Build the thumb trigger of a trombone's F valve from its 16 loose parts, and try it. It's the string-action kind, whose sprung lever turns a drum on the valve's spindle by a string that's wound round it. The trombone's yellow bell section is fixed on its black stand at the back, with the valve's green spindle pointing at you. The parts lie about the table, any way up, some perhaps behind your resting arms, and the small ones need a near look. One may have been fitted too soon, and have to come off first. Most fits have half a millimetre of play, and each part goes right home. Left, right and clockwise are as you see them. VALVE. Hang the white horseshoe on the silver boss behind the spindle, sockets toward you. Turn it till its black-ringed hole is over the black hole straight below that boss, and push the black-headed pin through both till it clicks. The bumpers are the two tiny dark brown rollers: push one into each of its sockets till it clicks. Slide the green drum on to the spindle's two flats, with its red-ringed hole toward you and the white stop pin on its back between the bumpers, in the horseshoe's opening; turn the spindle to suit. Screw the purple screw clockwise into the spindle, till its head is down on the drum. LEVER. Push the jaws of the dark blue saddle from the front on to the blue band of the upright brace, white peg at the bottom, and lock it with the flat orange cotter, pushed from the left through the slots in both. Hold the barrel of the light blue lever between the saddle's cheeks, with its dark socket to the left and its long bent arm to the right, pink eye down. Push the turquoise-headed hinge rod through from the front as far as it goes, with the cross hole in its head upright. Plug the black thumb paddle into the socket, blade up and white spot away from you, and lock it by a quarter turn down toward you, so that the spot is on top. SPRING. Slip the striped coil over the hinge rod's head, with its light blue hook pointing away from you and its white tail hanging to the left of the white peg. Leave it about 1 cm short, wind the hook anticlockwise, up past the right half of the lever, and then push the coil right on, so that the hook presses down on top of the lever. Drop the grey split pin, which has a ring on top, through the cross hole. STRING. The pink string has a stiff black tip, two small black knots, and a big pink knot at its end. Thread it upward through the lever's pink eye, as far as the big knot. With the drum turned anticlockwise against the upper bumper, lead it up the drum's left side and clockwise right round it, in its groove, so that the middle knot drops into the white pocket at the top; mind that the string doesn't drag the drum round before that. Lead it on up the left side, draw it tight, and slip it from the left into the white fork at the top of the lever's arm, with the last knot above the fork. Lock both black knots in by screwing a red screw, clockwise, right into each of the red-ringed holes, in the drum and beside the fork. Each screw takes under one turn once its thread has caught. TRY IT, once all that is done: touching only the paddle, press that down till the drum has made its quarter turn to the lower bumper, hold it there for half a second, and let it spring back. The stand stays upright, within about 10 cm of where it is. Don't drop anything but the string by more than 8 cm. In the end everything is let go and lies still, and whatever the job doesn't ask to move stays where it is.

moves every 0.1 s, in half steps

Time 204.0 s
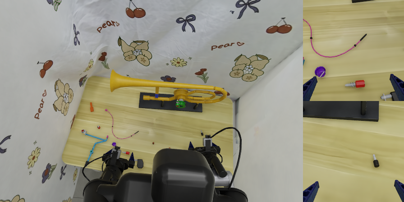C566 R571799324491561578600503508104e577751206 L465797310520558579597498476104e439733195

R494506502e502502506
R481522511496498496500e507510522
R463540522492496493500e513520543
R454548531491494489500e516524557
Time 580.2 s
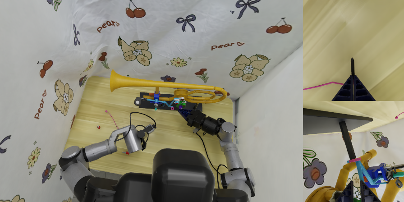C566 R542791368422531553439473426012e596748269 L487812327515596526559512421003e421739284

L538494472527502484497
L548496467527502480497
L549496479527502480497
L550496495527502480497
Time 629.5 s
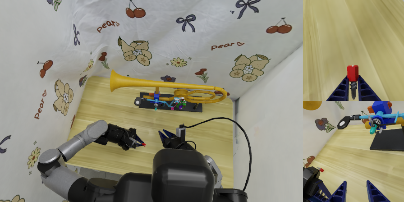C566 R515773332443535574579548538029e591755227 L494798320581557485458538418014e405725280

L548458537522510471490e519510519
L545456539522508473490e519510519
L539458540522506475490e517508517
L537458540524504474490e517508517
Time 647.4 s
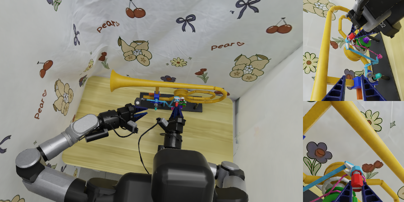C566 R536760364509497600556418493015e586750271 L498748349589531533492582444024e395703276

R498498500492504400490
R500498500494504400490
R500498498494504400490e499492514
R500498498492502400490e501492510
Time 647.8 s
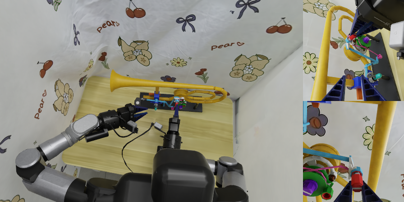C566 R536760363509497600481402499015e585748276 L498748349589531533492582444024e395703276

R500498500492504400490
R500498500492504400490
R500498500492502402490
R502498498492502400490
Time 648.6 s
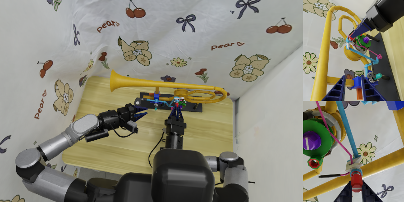C566 R536760363509497600410456507015e588744280 L498748349589531533492582444024e395703276

hold
hold
R500498500498496500490
R502498500498494500490
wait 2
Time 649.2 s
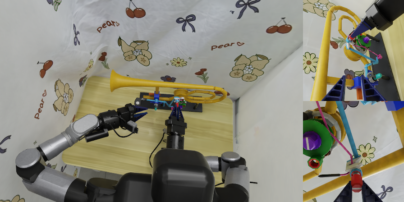C566 R536760363507498600410456505015e589744280 L498748349589531533492582444024e395703276

hold
hold
hold
hold
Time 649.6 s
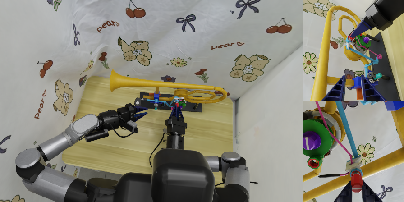C566 R536760363507498600410456505015e589744280 L498748349589531533492582444024e395703276

hold
R500500500503498546490
R500500502506498590490
R500500504504498600490
R501498508504498600490
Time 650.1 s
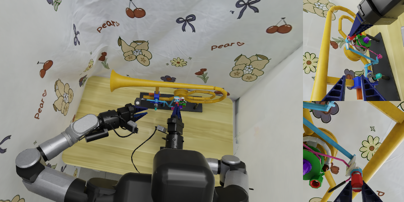C566 R536760364506498600454411501015e588747276 L498748349589531533492582444024e395703276

R500498504506498600490
R498498504506498600490
R500500506504498600490
R500498506504498600490
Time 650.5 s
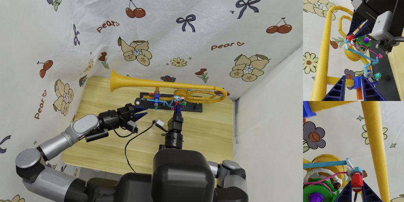C566 R537759365506498600530405496015e587750271 L498748349589531533492582444024e395703276

R500500504506498600490
R500500500506498602490
R500500498504498600490
R500498502504498600490
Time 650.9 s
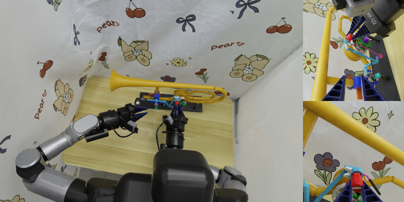C566 R537759366506498600589454494015e587753265 L498748349589531533492582444024e395703276

R502500506506498600490
R502500504506498600490
R502500502504498600490
R500500500504498600490
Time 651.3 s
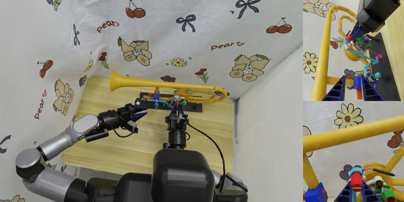C566 R537759367506498600595530495015e587755258 L498748349589531533492582444024e395703276

R500500500506498600490
R502500500506498600490
R502502500506498598490
R502502500506500598490
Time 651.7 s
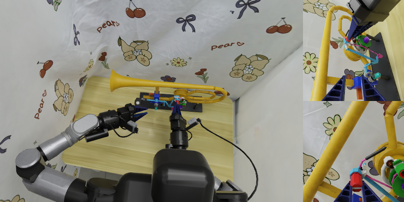C566 R536759367506497600546589500015e585758251 L498748349589531533492582444024e395703276

R504504504504500598490
R504504504504498598490
R504504502506498598490
R502506500506498598490
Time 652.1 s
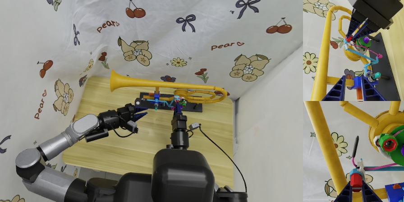C566 R537759367506497600471596504015e582759246 L498748349589531533492582444024e395703276

R500506500504498600490e494502500
R500500500500500500490
R500500500500500500490
R500500498500500530490
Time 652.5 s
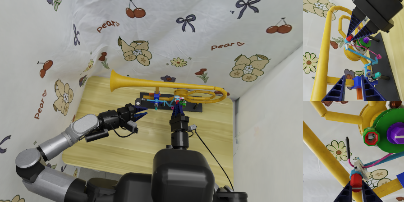C566 R537760367506498600446584505015e581759246 L498748349589531533492582444024e395703276

R500502500501500508490
hold
hold
hold
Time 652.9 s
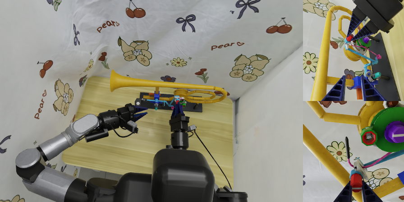C566 R537760367506498600444582506015e581759246 L498748349589531533492582444024e395703276

hold
R500500500500500500514
R500500500500500500512
R502500500500500500509
hold
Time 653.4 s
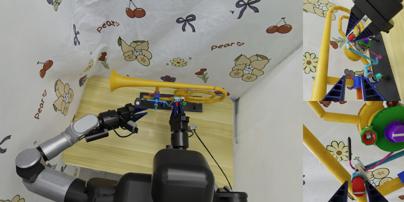C566 R537760367506498600444583505026e581759246 L498748349589531533492582444024e395703276

hold
hold
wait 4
R499502478 L478518497492486495500
R497502458 L456536497483472491500
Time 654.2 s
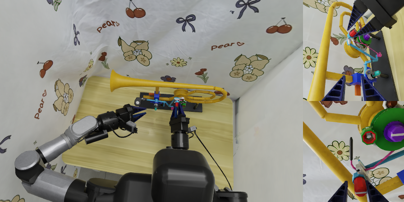C566 R537760364506497600444583506026e582759244 L495750349587530539499580440024e394704273

R495492452 L449548493481468489500
R493482454 L449546493481468489500
R495458460e521496485 L449544493481470489500
R496442464e522494493 L454540495483472489500
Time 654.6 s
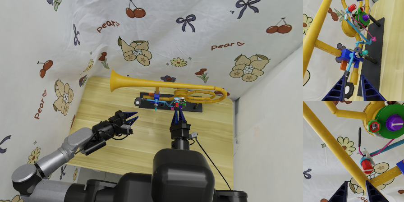C566 R537754355507498600444583505026e584759239 L485760348579530554519571432024e392710262

R492450476 L468528498488480493500
R495482490 L466530496488480493500
L454536497485472491500
L447546493481468489500
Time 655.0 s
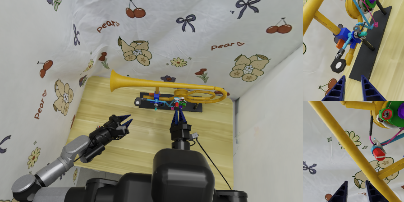C566 R537750353506497600444582506026e585759238 L476767347570531564536562430024e392715253

L448544495481468489500
L448546495481468489500
Re509498513 L448546495481468489500
Re509498513 L446546495481468489500
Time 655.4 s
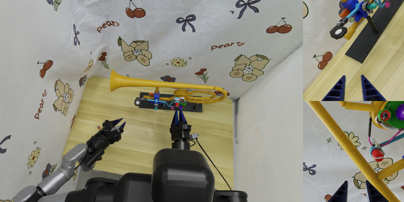C566 R537750353506498600444582506026e586758239 L465777347556536574557549433024e394721244

R496498500 L446544495481468489500
R500500500 L446546495481468489500
L446546495481468489500
L446546495481468489500
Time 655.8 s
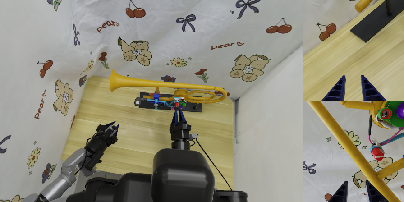C566 R536750353506498600444583506026e586758239 L454786346541543580575534443024e397725237

L445546493481468489500
L445546493481468489500
L444546496481468491500
L446546495481468491505
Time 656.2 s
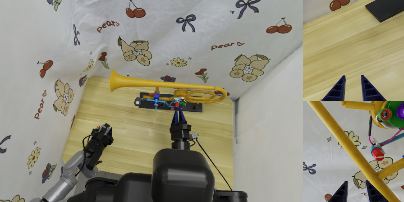C566 R536750353506498600444583506026e587758239 L443796344526552582589521459025e399728234

Re507498512 L446544495481468489505
Re507498512 L448542495483468489500
L446544497483468491500
L452540497483472491500
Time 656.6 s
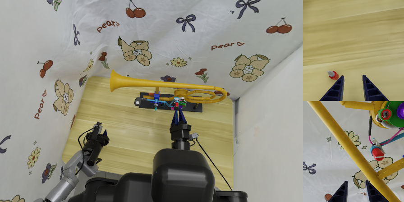C566 R536750353506498600444583505026e588758240 L432806343511561578597509479028e401731234

L458532499486476493500
L466526498490480493500
L482514501496490496500
L484512499496492498500
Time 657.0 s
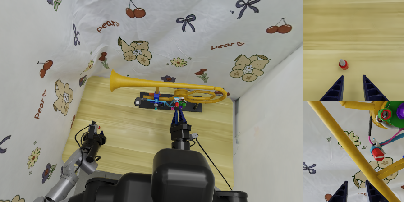C566 R536750353506498600444583506026e588758240 L426810343505566575599504490028e402732236

L482514499494490496500
L482514499494490496500
L486510499496492498500
L490510499496492498500
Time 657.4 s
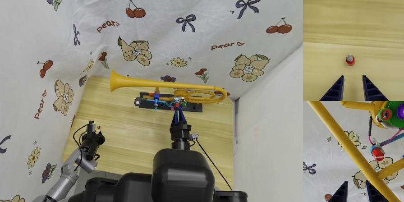C566 R536750353506498600444583506026e588758241 L423813342502569573600502496028e402733237

L492508501496494498500
L492506501498494498500
L490508499498494498500
L490508499498494498500
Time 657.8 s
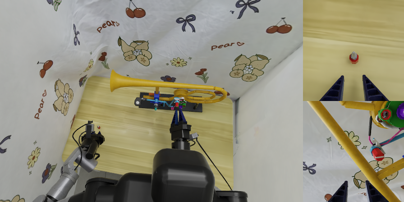C566 R536750353506498600444583506026e588758241 L422814342500570571600501500028e402733238

L492506501
hold
hold
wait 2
R500502502498500498500e498500500
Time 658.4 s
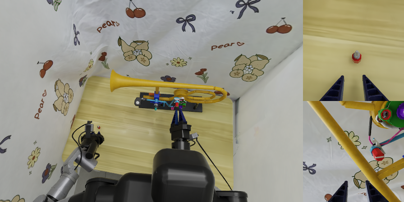C566 R536750353506498600444583505026e588758241 L421815342499570571600500501028e402734238

R502506504496502496500e498500502
R508510505496502492500e500500504
R510518507491502489500e502500504
R515526511489502487500e502500506
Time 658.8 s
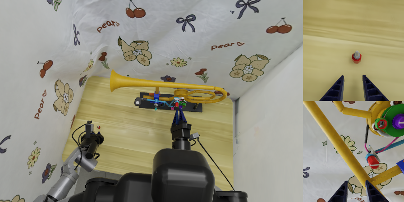C566 R538753354507503600449586501026e588758241 L421815342499570571600500501028e402734238

R517528513487502485500e502500506
R519536513483502479500e503498508
R519538513481502479500e503498510
R517540513481500477500e505498510
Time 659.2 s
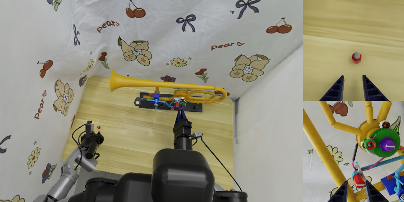C566 R541762357510515598463592490026e589757243 L421815342499570571600500501028e402734238

R517542511480496475500e507498510
R517546509478494475500e509496509
R514546507476494473500e507498512
R512544503476490473500e505498512
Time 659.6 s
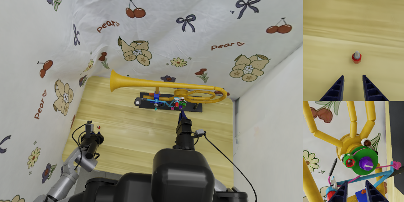C566 R544772358509530595482594472026e590757245 L421815342499570571600500501028e402734238

R508544501476486475500e507496510
R504542500476484475500e507496512
R500538496476482475500e505496514
R498534494478480475500e505496512
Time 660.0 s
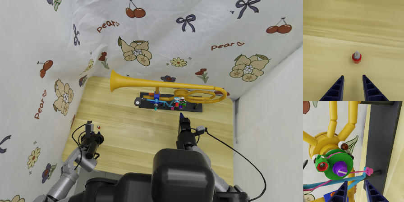C566 R544781357504546589505589454026e591756247 L421815342499570571600500501028e402734238

R494530492481476477500e507496512
R491528491483474479500e507496510
R489524489483474481500e507496510
R485520487485474485500e507496510
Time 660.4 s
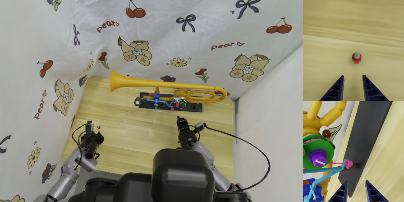C566 R541788354494558581528579446026e593755250 L421815342499570571600500501028e402734238

R485514487489472487500e507496510
R485512485489472487500e506496508
R483506487491474489500e503496510
R483504489493476490500e503498510
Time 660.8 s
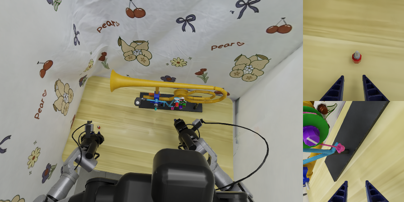C566 R537791351484565574546571448026e594755251 L421815342499570571600500501028e402734238

R485504489496480492500e503498508
R487502491496482494500e502498506
R489500491496484496500e502498506
R494498496498490496500e502498504
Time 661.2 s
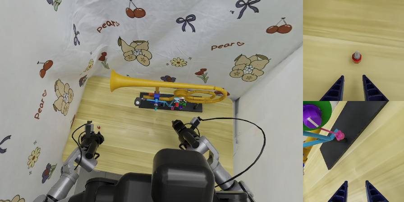C566 R535791349478568570555568451026e594754252 L421815342499570571600500501028e402734238

R498498498500494498500e500500502
Re500500498
hold
hold
